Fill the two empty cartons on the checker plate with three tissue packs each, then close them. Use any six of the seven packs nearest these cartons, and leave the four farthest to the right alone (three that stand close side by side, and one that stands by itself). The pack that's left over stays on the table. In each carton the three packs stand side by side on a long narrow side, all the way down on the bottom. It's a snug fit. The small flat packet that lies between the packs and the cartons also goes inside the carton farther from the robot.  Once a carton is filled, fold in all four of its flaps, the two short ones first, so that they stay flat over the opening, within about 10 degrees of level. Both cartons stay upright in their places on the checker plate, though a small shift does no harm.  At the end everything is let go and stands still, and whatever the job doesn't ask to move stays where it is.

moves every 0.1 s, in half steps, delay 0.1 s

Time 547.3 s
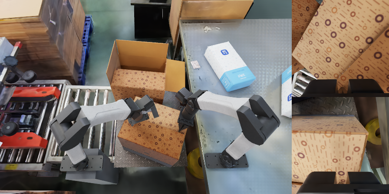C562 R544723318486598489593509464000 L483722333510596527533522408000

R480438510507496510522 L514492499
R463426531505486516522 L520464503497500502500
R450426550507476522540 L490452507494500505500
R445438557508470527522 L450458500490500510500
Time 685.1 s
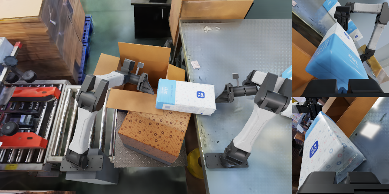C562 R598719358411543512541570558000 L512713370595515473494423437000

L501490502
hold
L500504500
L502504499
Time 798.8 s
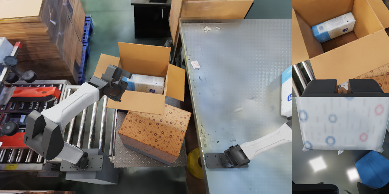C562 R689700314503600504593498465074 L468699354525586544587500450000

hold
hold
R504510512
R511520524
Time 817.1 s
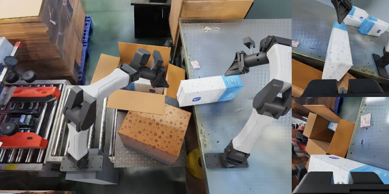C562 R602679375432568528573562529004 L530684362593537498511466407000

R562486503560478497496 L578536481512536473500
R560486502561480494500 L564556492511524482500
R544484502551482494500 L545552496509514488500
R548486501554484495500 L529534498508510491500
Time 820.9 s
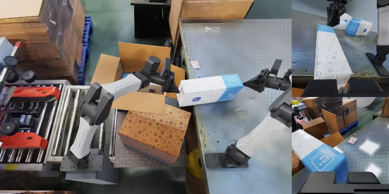C562 R630695371426540554564517575000 L543693360595525482489472404000

R493498500512494493500 L508500501532520493500
R491498502516492491500 L510498500536524491500
R492494503519492488500 L513496500540528490500
R494488505520492487500 L514498499540530490500
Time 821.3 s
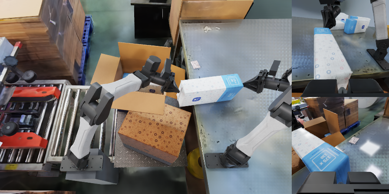C562 R628697371425539553562515577000 L544693361595524479481489402000

R497484502518494487500 L512502496528524494500
R500480503514496489500 L508504494518516497500
R501476502513498490500 L506506491507510500500
R501476502511498492500 L507504492503508500500
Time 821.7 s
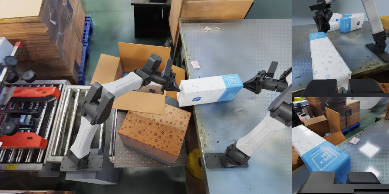C562 R628698371424539552560511579000 L544693361594525475474501404000

R501476502511500492500 L507502492502506499500
R500476500510500493500 L510502493500506500500
R500480500506500495500 L508500494
R501490502 L506500495
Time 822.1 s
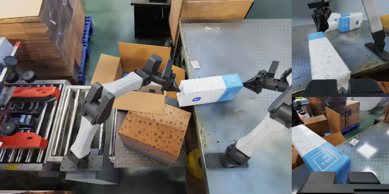C562 R628696371425539554560506580000 L545693361593525473472502404000

L502500496
hold
hold
hold
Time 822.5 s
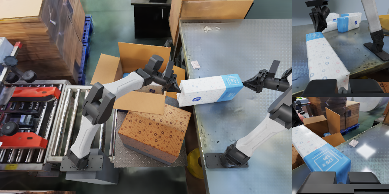C562 R628695371425539554560505580000 L545694360593525472471502404000

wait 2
R493502500 L508500504
R486502498 L516500505
R475500494494498505500 L521496504505500496500
R465496487490498510500 L522492499506500495500
R458488481485498514500 L522486496511500494500
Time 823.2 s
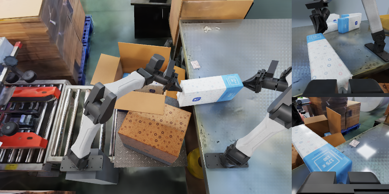C562 R626695372425539553559504580000 L547693361593524472470503405000

R450486477480498517500 L527482499516500491500
R445482477480498520500 L531472504519500488500
R436480476480496523500 L534462509525498486500
R436470488487494520500 L533444520531496481500
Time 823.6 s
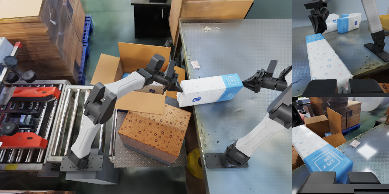C562 R626695372424539553559505581000 L547693361593524471470503405000

R434462502496492518500 L531426531536494478500
R432456514504490515500 L530410540542494476500
R430448520508488511500 L530396550545492473500
R423440518507488512500 L523390550544492472500
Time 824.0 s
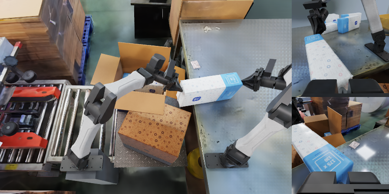C562 R625695375425539553557499582000 L547692361593524472470505405000

R416434511504486515500 L515394549541492471500
R403430488492488519500 L504406535532494476500
R396428469483490523500 L497406520527498479500
R391426455477490525500 L485402506520500483500
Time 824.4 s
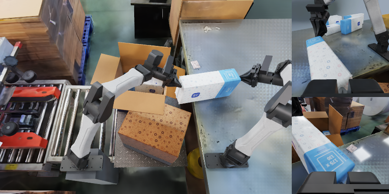C562 R623693380425541552552489584000 L545689366594524475473507404000

R387428450475490527500 L475396497512502483500
R374434443470488530500 L463388488508502484500
R362438434465488534500 L453382481504504485500
R379450436467490535500 L470380480510504483500
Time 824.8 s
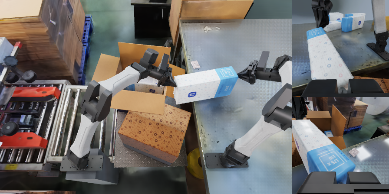C562 R615686379425545548548487587000 L537690367593526475475496403000

R374456430462490539500 L465386474504506482500
R365458424459486541500 L459398469498506484500
R377464430462488539500 L470406467502506483500
R393462435466490538500 L486408475510506483500
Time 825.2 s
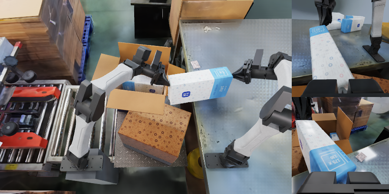C562 R606684376422546542544494589000 L528687366593526474478484404000

R386458433467490540500 L479410473505506484500
R369456426464486542500 L461414465496506485500
R375458431467486540500 L467414467499506486500
R387456440469486539500 L479412473505506484500
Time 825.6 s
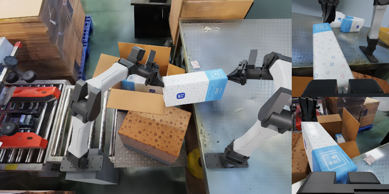C562 R601684373419546538542499591000 L522687365593526474481474405000

R386454436470486540500 L475412471502504483500
R371454429469482541500 L459416459491504484500
R379454433470484540500 L465416461494506485500
R393452438472488539500 L480414470501506482500
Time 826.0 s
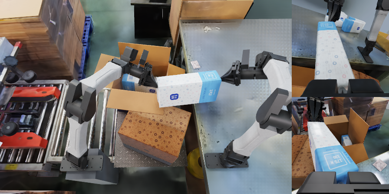C562 R591684370416546529535505594000 L512687364594526476488461409000

R390450438473486541500 L475418467497504482500
R375450434474480542500 L459420456486502485500
R380450438476480541500 L461420459488504484500
R372448437477478543500 L451420462485500484500
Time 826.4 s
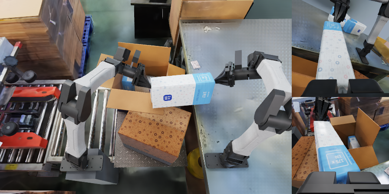C562 R584685367414546523530509595000 L505687364594526479493452412000

R369448436477478545500 L447424457481498484500
R385448441479482541500 L463428451482502483500
R381446445483478543500 L458428451478498484500
R376442449488476544500 L454430449474496482500
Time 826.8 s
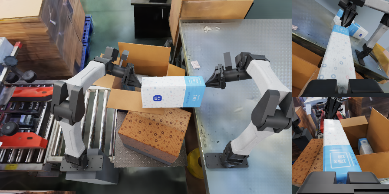C562 R573686363411544511520516597000 L494686364596525484502441419000

R391442455490480543500 L467432447480500483500
R384442453491476544500 L460432450475496484500
R379438456497472545500 L455432451472492483500
R394440463497476542500 L469434449476496481500
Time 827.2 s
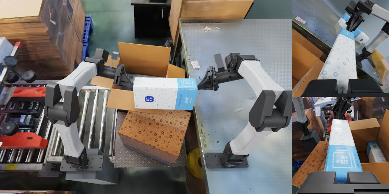C562 R563685358408540500509519598000 L484685363596525491510432428000

R387442463501474544500 L461434449473492481500
R383444465502472546500 L459434449471490479500
R395448471503474543500 L472434446474494479500
R389450466504470545500 L464436449473490478500
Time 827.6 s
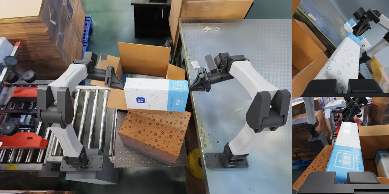C562 R552684354407535490496517598000 L473686362597525499520423439000

R386456469507468545500 L461438449473488478500
R401460479507474542500 L476438448476492478500
R398466482511472542500 L474442449476488478500
R398468485514472542500 L473444448477486477500
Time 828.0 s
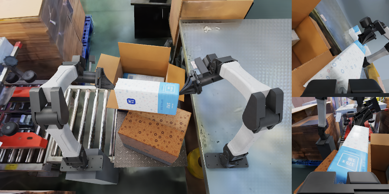C562 R540682349407529477481515597000 L461686362596526509527417452000

R395476484517470540500 L467448447475484477500
R393480481516468538500 L468450451473482475500
R406482486515472534500 L481452454476486475500
R418482492516476531500 L492454453479490476500
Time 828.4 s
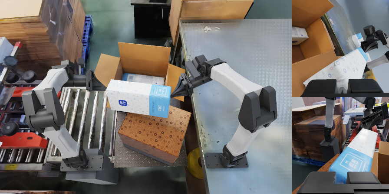C562 R530684346409526468470510595000 L452687360595526519532413462000

R434480505519482528500 L507456462487496477500
R442482516521484527500 L513462468493498478500
R454486532525490523500 L526468478503504480500
R461492545529492521500 L534472489510508480500
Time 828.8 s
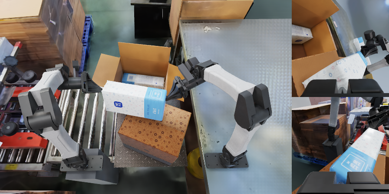C562 R526687344411526463464509593000 L447688360594526523533412466000

R468488554536496521500 L540472507524514482500
R470486570543498520500 L543472523536516485500
R474484585550498520500 L545476539546520488500
R474482598554500522500 L546480551554520492500
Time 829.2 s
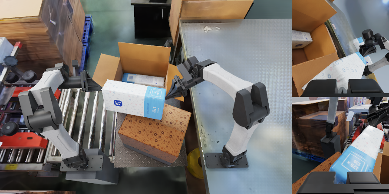C562 R526689348411530465465504593000 L447688363594524524532415457000

R473486606556500521500 L545492559556522495500
R473490606557500519500 L543500560557522499500
R469498609556498518500 L544514567557522502500
R467504613558496517500 L546524568558522507500
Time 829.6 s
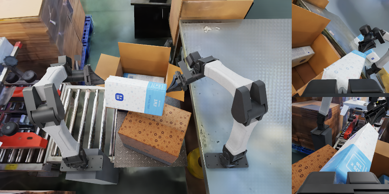C562 R528692359411537474468490594000 L449688373595520523530430436000

R465514609556496515500 L548540567553522507500
R463520606554494515500 L550552563549520508500
R459526591548492514500 L550562550539518508500
R456532581544490512500 L549568538530518507500
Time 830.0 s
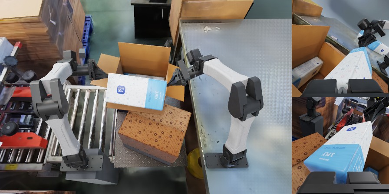C562 R530700374412545484470475592000 L451695387596518522528453416000

R453532563537488512500 L549566521518516504500
R451528547530488513500 L550564507510514503500
R450516530524486515500 L547552489500514500500
R453506521519486516500 L546542481495512496500
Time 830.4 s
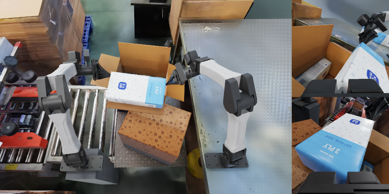C562 R531710380414549487469471591000 L452704393595520522528463412000

R464500515514490512500 L534536479493510498500
R475498517512494509500 L524532485494504499500
R484498515509496506500 L514528489495502504500
R492502516507498502500 L505524494498500507500
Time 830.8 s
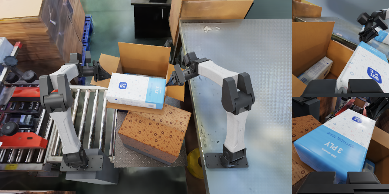C562 R531712380415550486469471591000 L452707394596520522528463411000

R491500514507498502500 L505522494496500505500
R497498512507498502500 L498518494496500505500
R503496510505498504500 L491514494496498505500
R510496510 L486508495495498504500
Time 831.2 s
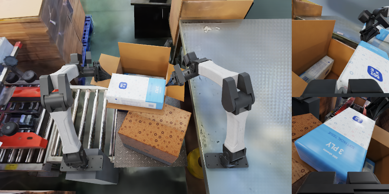C562 R531713380415551487468471590000 L452709394595521522529465411000

R514496509 L482506496495498504500
R519496506501500502500 L478506497495498504500
R522496503 L478506497495498504500
R527498502497504500500 L473504498495496504500
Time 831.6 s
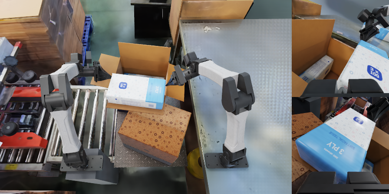C562 R532712381415551487467467589000 L451709394595522521528464411000

R524498499496504498500 L474504499498496504500
R520500497494504499500 L479504499498496504500
R516500495494502499500 L483506498
R515500494494502499500 L484506499
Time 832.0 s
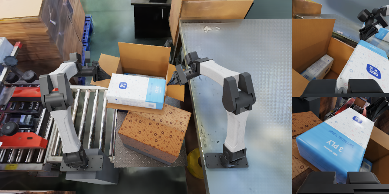C562 R533712382415551488468467589000 L450709394595522521528464411000

R515500494493502498500 L486506501
R516500495493504498500 L487506502
R515498496494502499500 L487506502
R509498498 L490506503
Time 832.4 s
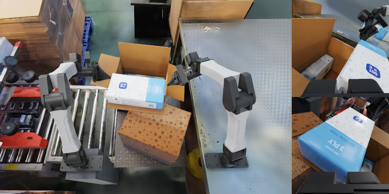C562 R534712381415551487468469589000 L449709394595522521528463411000

R503496498 L493506500
R497496500 L497506500
R496496501
R497496502
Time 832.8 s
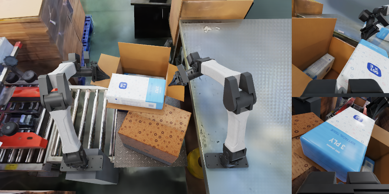C562 R535713380415551487468470590000 L448709394595523522530464412000

R497496502
R497496502
R497496502
R497496502
hold
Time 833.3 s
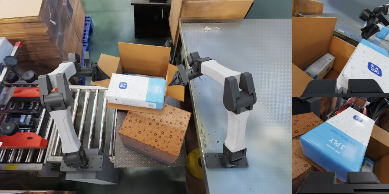C562 R535712381415551487468470590000 L448710394595524522530464412000

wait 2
R479506499 L521504491
R458510494 L542510483
R452504496504500502500 L544502482500502497500
R451500495505498506500 L545472493506504495500
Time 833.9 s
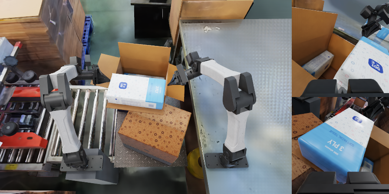C562 R531712381414550487468468589000 L451717389595525521530456415000

R463498498506496508500 L538444511515506494500
R459490499510492513500 L546442505513510490500
R462490506511492512500 L546442508514512492500
R465490514512492513500 L544442509514512492500
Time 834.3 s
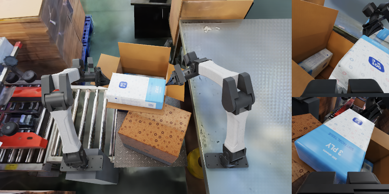C562 R531712381414550487469469590000 L451717390594525522531457415000

R464490519511492512500 L544442512514512492500
R465490524511494512500 L543442517514512492500
R464490525511492512500 L544442519514512492500
R464498519508492511500 L545444516513512490500
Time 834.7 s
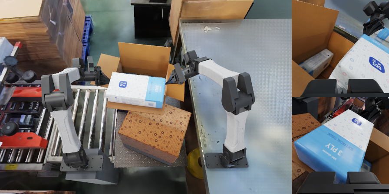C562 R531710383414550489469467589000 L451716391594526523532458415000

R466502511506492511500 L545448506510512490500
R466502501504492512500 L547450499509514488500
R475508497500494507500 L540454503509512488500
R484516495496496505500 L530456507508508491500
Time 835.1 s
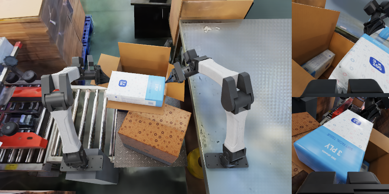C562 R530710384414551489469466589000 L451716393594526523533459415000

R491520494494498502500 L523458510511506494500
R498524494492500499500 L516460515512506496500
R504524495493500498500 L509458516514506495500
R510522493494500499500 L505456516514506495500
R512520493 L501458514511506494500
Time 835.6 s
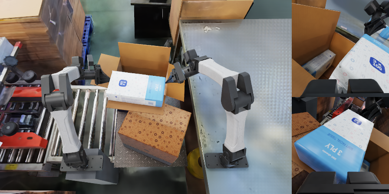C562 R531710384415551489469467589000 L451715394593527524533461414000

R515518494 L496462511508504494500
R517518490 L494468505505504494500
R520520487493500498500 L493474500502504493500
R523520487492500496500 L491476502502504493500
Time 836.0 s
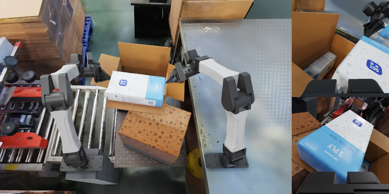C562 R532710384414550489468466589000 L450713395593527524532464413000

R520520487490500497500 L492480503502504493500
R513518488490500497500 L496484501501502492500
R510516490493500498500 L502488499501502492500
R507516492494500499500 L503486498501502492500
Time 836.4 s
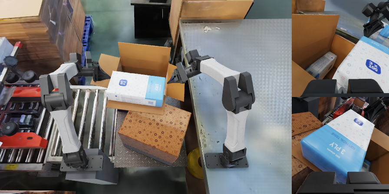C562 R533711383415551488468467589000 L449711395593527524532465412000

R506516495 L503488498501502492500
R506516495 L504488499501502492500
R506516495 L502490499500502493500
R504516495 L500492500
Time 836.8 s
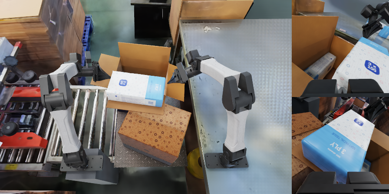C562 R534710383414550488468467589000 L449711395594525523531464412000

R502516493 L500496500
R502514493
R502516493
R501512494
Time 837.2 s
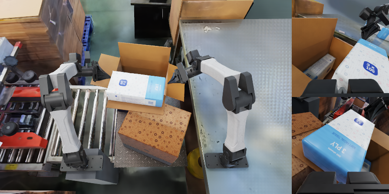C562 R534711383415550488468468589000 L449710395595523523530464412000

R500510497
R500508500
R500506500 L500496503
hold
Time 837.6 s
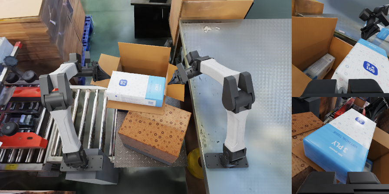C562 R534712382415551487468469590000 L449710395595523522530463412000

hold
hold
hold
R500456500 L500460500
R500414500 L500418500
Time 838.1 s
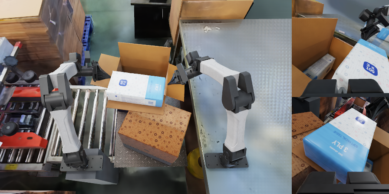C562 R534712382415551487468470590000 L449709395595523522530463412000

R498390501498504497500 L504396499498500504500
R496374505498508494500 L510386493493498508500
R499402498489516488500 L520410483482496516500
R501432492477524480500 L527436477473492523500
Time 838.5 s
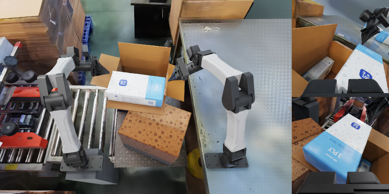C562 R534703384415551486469473591000 L449700397594524522530461413000

R503454490472532473500 L537462472465490529500
R498462491472534473500 L540478470459488531500
R494470492474536472500 L535482471458486534500
R495472496474538472500 L528482474462482536500
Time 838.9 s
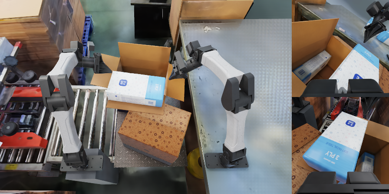C562 R534700382419557488479490597000 L454696394591537519537450421000

R494470502475542474500 L523486475463480538500
R492472506476544475500 L522490473462478539500
R491478504476546475500 L521486474465476539500
R489482508477546477500 L519488476467474540500
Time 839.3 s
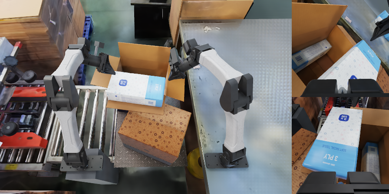C562 R534699381424565492496507600000 L459697392583554515550443434000

R484480512480546477500 L517494472467472540500
R484482515481548479500 L515494471469470541500
R481488514480550480500 L515492474471468542500
R480494513478552481500 L515490476474466542500
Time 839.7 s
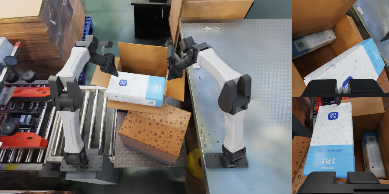C562 R532697380431572499519520596000 L464697388569572512567444451000

R478494517482552483500 L512492476475466544500
R476490521484554485500 L509492476477464543500
R473486523488554487500 L506496475480462543500
R468482527490556490500 L503502475480460543500
